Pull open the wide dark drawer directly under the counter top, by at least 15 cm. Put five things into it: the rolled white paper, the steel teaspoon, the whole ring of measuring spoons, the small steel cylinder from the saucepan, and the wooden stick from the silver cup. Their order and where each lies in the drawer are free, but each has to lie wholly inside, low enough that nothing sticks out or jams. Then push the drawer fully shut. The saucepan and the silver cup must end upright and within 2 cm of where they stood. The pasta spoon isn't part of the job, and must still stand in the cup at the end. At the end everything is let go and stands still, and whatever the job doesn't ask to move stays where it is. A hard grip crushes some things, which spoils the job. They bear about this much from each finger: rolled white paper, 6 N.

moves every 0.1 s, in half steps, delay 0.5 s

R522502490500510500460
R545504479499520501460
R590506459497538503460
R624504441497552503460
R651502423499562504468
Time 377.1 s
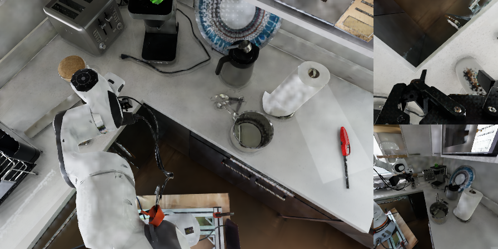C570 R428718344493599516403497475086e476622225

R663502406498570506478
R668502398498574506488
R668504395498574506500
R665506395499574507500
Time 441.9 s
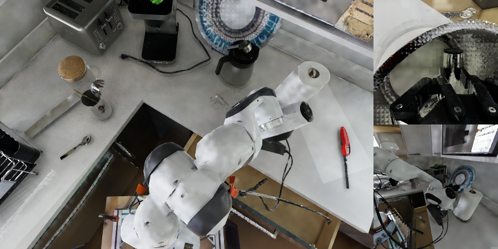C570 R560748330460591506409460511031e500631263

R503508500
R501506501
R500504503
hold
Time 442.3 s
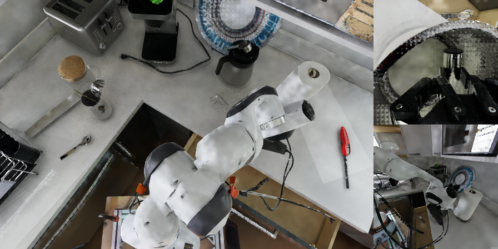C570 R561747330459591506409459510031e500632264

hold
hold
hold
hold
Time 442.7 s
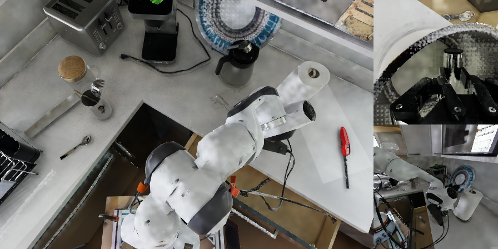C570 R561748329459591505409459510031e501632264

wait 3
R503476500
R508454499
R515428498
R517410496
R519396490
R519388487
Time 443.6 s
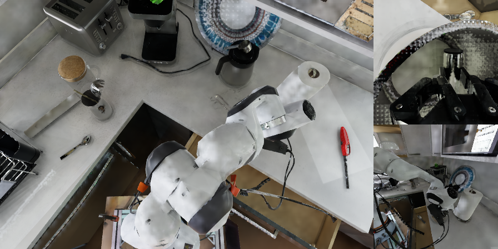C570 R561748330459591505409459510031e501632264

R516386476
R511388467
R500408455497514495490
R490428448494522489490
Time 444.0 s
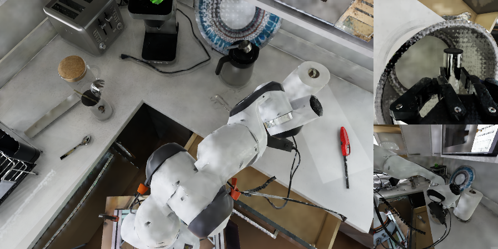C570 R564737330459591504409459508031e501631262

R470454431490536481490
R450472418487548475490
R427498404488558468490
R408514395492562464490
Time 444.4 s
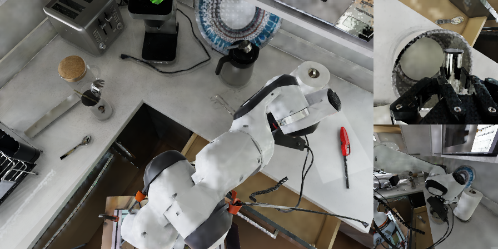C570 R567721326460592504409460509031e499628255

R399536394495564461490
R399550394496566459490
R409570409499556465490
R422586423501544472490
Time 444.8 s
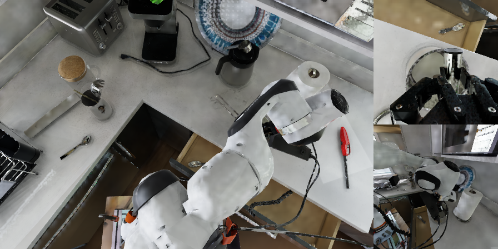C570 R567714314472596501409473531031e493624239

R439614446506528481490
R452634463506516490490
R468662482507508495490
R477680493505504497490
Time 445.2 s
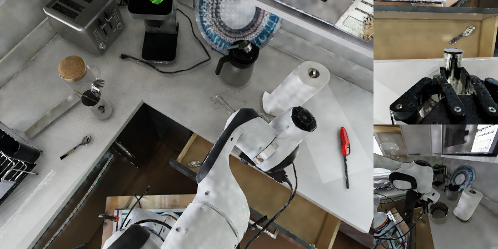C570 R555720296494600497421497562031e481624215

R486694501
R492704501
R496694502
R497684503
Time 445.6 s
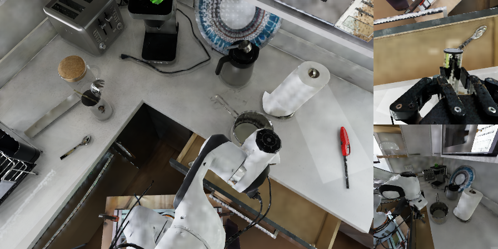C570 R550738290500600499426501568031e477625211

R499656504
R503634503
R507604498
R513580498
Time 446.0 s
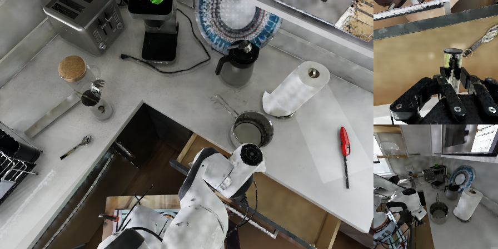C570 R548765289501600500427500568031e485623227

R513560501
R513548501
R511540499
R512534495
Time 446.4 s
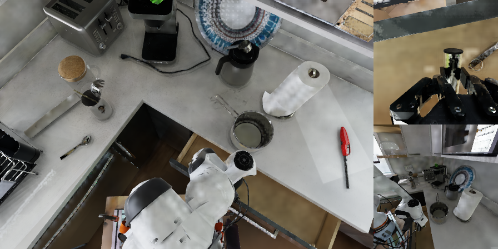C570 R546782290498600500427498568031e494625245

R512524492
R511514491
R511508491501504496515
R509504492501504496515
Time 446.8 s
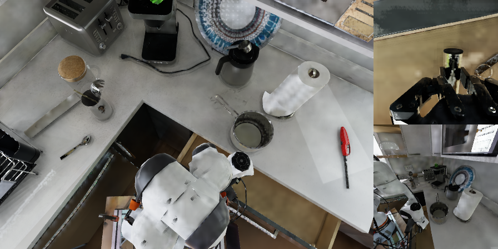C570 R547790291498600500427499568031e498629258

R508502491501504496515
R508502491501502496508
R505504491
R501504490
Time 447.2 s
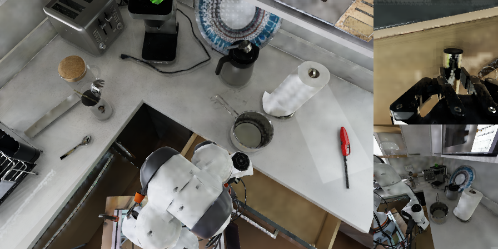C570 R547793291498600499426499568031e500631261

R499502492
R497500495
R497500497
hold
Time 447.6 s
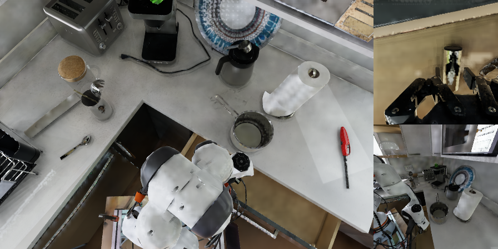C570 R548793291499600500427499568046e500631262

hold
hold
hold
hold
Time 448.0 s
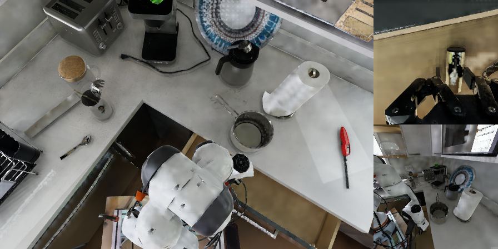C570 R548793289500600500427500569045e500631262

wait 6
R500484500
R499472499
R499448499
R493430499
R486414498
R481404497503506505500
R480392493503506505500
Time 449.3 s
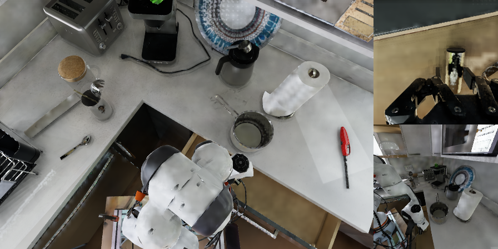C570 R549792290501600500426501568045e499630260

R481384491502504504500
R480388493500502503494
R477398493500500503494
R458418503
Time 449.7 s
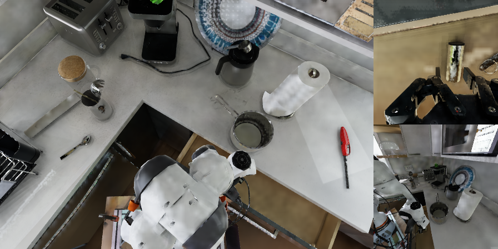C570 R550783290502600499426502567045e495626250

R443434511496498499500
R411446525494496498500
R386450538494496498500
R364450551494494498500
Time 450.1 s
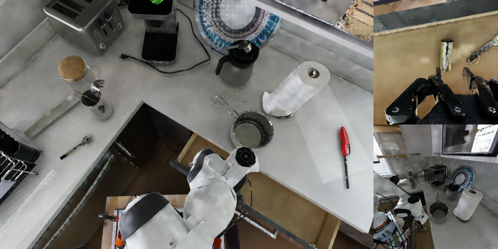C570 R547767292499600502425498566039e489623229

R349448559496494496500
R342446564494496498500
R341446565496496499500
R344446562496496499500
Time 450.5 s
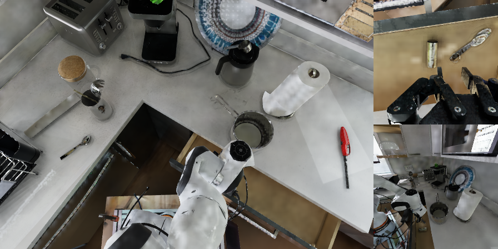C570 R536760298498600502423497563039e485623219

R348444563494496498500
R349440553494496498500
R348436545494498498500
R348430524493498496500
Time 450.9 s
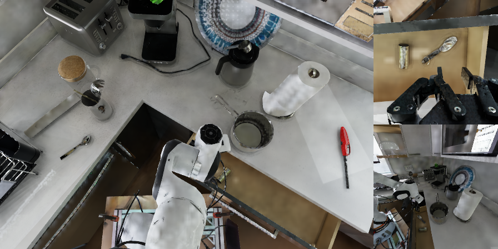C570 R511753309499600502419498558039e481624213

R347426507493496496500
R346420500493496496500
R343416497494496498500
R343416503497494495500
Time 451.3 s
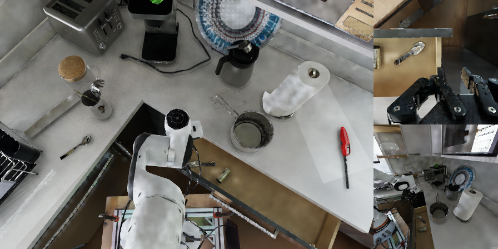C570 R483745319499600503415497553039e480625211

R343416508498492493500
R342418518509480484500
R343422527521470476500
R342426537528462469500
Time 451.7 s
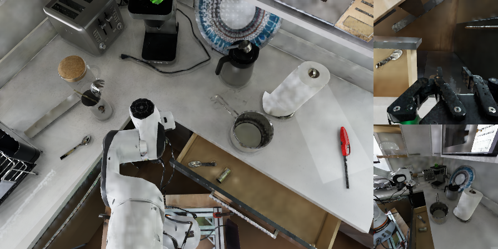C570 R457734320498600502412497547039e480625209

R346428548535458464500
R347428562537456464500
R346428575539456465500
R349430586538458467500
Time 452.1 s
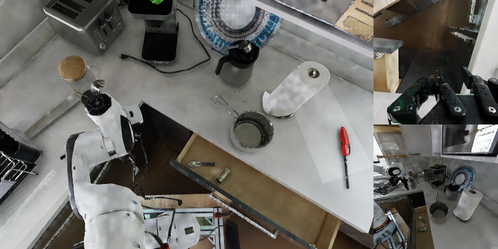C570 R432722322502599512406498534039e478625209

R353432597536460471500
R381440608535462472500
R404448615535464475500
R441462616534466477500
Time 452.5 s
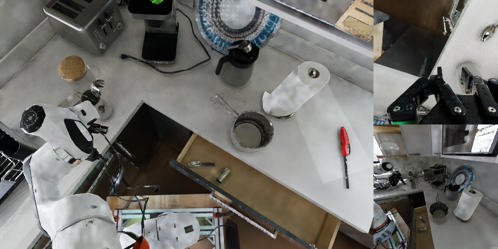C570 R411711325512594531401509512039e474624213

R466470611533468478500
R489480594526474483500
R503484578522480484500
R508488555515488489500
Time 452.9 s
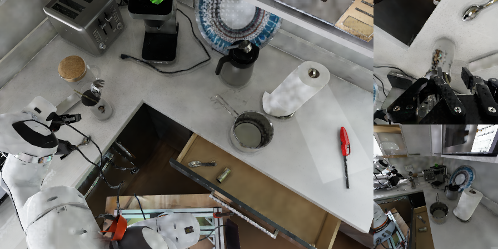C570 R391701335516584552403524490039e469623222

R507490538509494492500
R506492527507496495500
R506494524505498497500
R507494522505500497500
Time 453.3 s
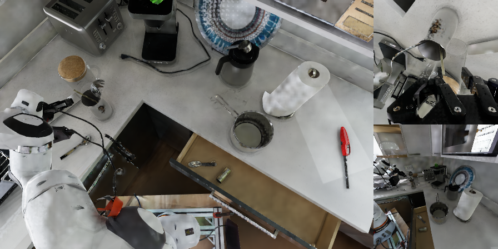C570 R387698348513574566409535479039e467623229

R510494522504500496500
R507496519
R501498514
R496498507
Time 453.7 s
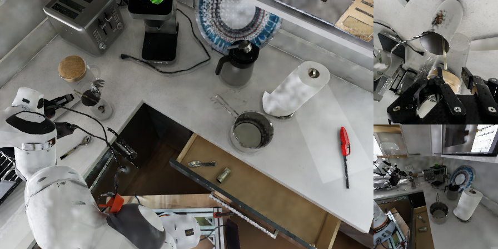C570 R387698349512573567409536478039e467623230

R493498505
R495498503
hold
hold
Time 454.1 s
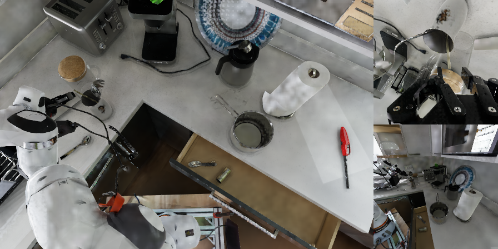C570 R389698352514571569410538478039e466623230

hold
hold
hold
hold
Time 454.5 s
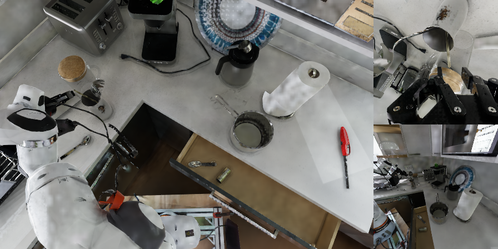C570 R388697352513571569410538478039e466623231

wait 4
R505516512
R509532526
R511546539
R508556545
R501552544
R494544537
R491534532500496506500
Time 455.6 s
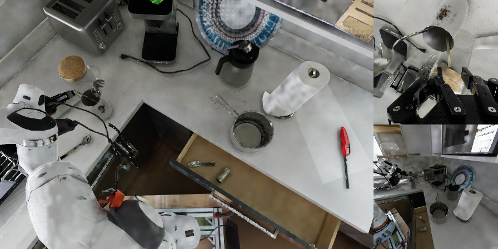C570 R389698353514571569410539478039e466623233

R489530528500496506500
R490526526500496506500
R490526526500498506500
R488520519499498504500
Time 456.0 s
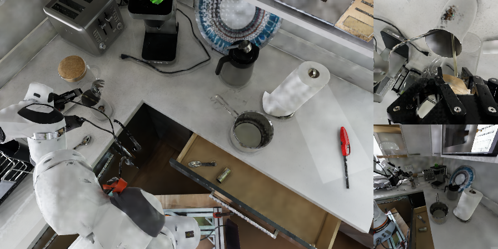C570 R392705359516571569411540480039e466624239

R488514513499496504500
R489508506499496504500
R489504504
R490502502500496506461
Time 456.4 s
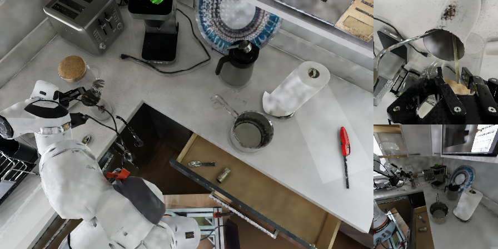C570 R392710364516571569411540480039e465624244

R492502501500496506461
R494504500500498503464
R497504500499500501474
R500504500499500501484
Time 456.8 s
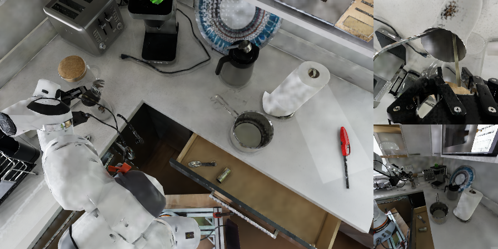C570 R392711365516571569411540480039e465625246

R500504500500500500493
R501504499500500500493
R501504499500500500493
hold
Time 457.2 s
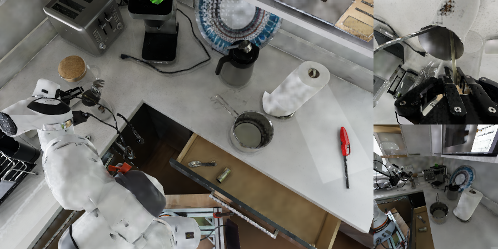C570 R391711365514571569410538479007e465625246

hold
hold
hold
hold
R501502499
R501502499
R501502499
R501502499
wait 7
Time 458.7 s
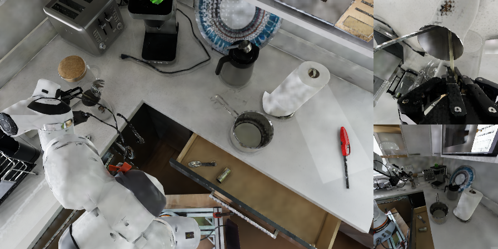C570 R391711365514571569410538478006e465625246

hold
R497488497497496500493
R491472498497494500493
R487456497494488500493
R480438496492484501493
R471410496492478501493
R463386497492472501493
R459372495490468499493
R457366494490464499493
R457356491489462501493
R458348490487462499493
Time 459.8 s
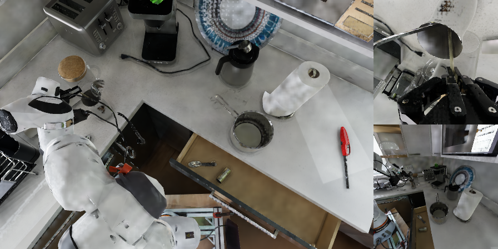C570 R389708365510574566411537472006e466624245

R461348490487464499493
R464350487486464498493
R473372495486466498493
R483390504486468498493
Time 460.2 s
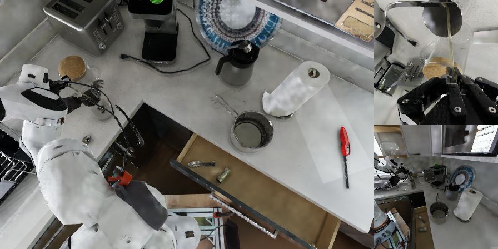C570 R383690364498578562417534455006e467624240

R503418524486478498493
R515438540484484497493
R541460565480490498493
R561472586477492499493
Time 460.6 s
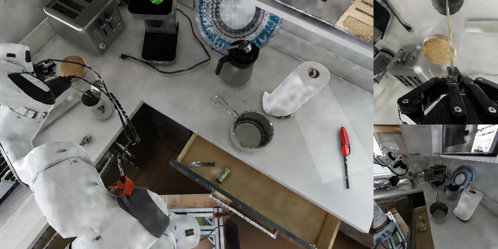C570 R380671364489581557425531441006e467623239

R585482588476494500493
R597486583476494500493
R608492553476492500493
R612496527476492500493
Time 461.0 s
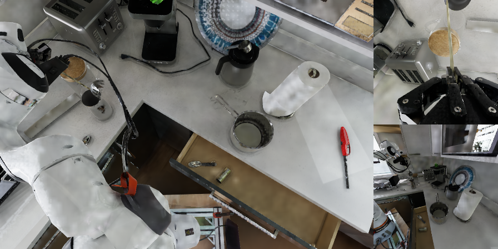C570 R386664370490585551428529437006e468624244

R624502489479492500493
R634508463479492500493
R646516440479494500493
R657522422480494498493
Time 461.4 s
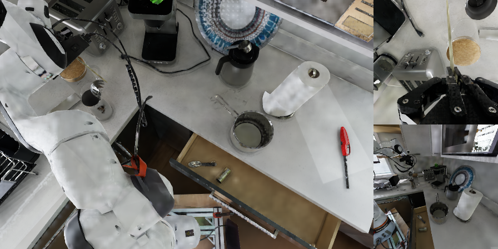C570 R405667382493591541428524435006e469625251

R659526408480496498493
R657530401480496498493
R652534397482494500493
R647538395482494500493
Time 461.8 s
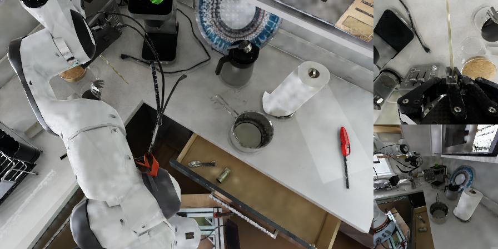C570 R424671383494595532428518433006e472625250

R641542392483494501493
R636546391485494502493
R631548388490494502493
R626550387495494503493
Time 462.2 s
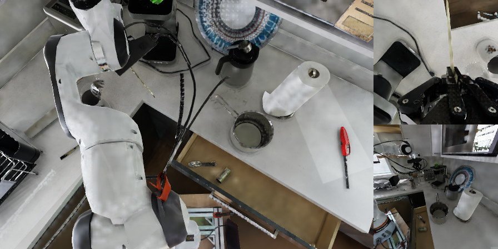C570 R451678373497598520427512433006e475623241

R622552383497494503493
R620552385500494503493
R619554386504492501493
R619556386506492500493
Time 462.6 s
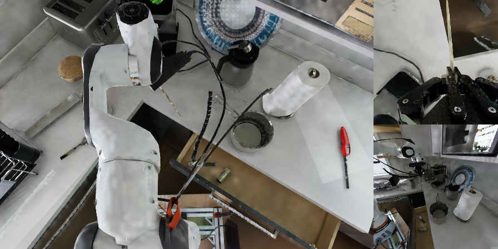C570 R476688359500599510426507433006e477622232

R618560385505492497493
R616562384505492497493
R615562385505492497493
R615560385505494497493
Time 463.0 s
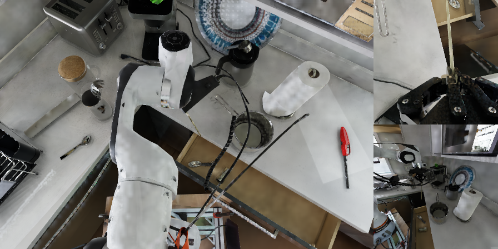C570 R497699342498600504426501433006e478623221

R616560387505494497493
R618560391505494494493
R619558392505494494493
R620558395505492494493
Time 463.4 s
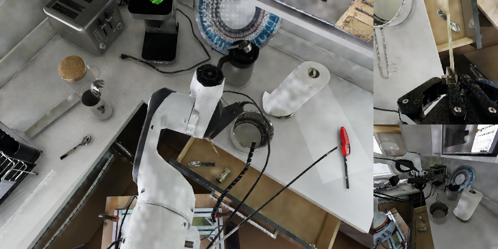C570 R516711324497600502426499433006e478624212

R621560396504492496493
R625562397504494496493
R629570403502494494493
R633576407500494494493
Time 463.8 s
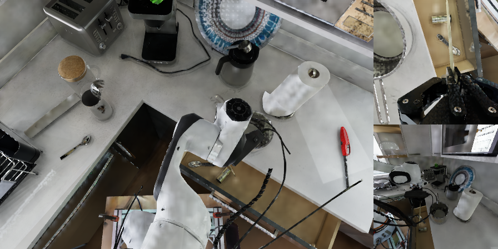C570 R535724306497600500426498433006e477626207

R635588414500494494493
R637596418500494494493
R634600427500494494493
R633602434497494495493
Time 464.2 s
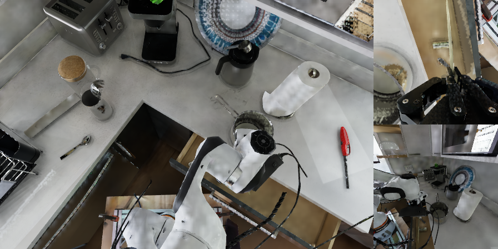C570 R554738286498600500426498433006e479626208

R616590453498496496493
R605580472497496495493
R586574488497494495493
R572570497497494495493
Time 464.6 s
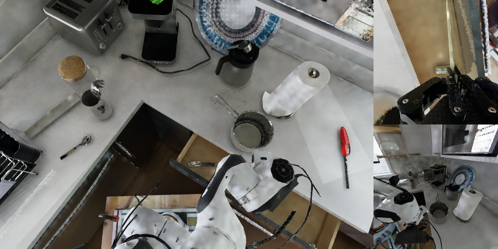C570 R568752274498600501426499433006e486624217

R562572499497494495493
R557574499497494495493
R550576501497494495493
R546576503498494496493
